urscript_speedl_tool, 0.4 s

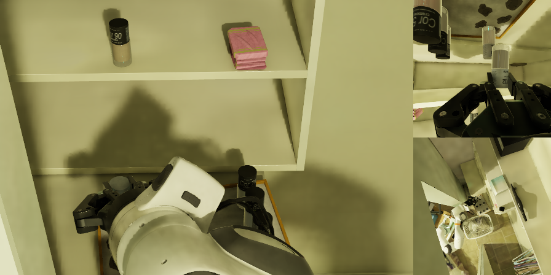R -116 572 599, -32 41 86, -94 -2 -34, 27. Camera 1504, -1 63 77, 100 1 0

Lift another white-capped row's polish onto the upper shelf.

speedl(in_tool([-0.189, -0.096, -0.032, 0.03, 0.02, 0.02]), a=5)
rq_move(255)
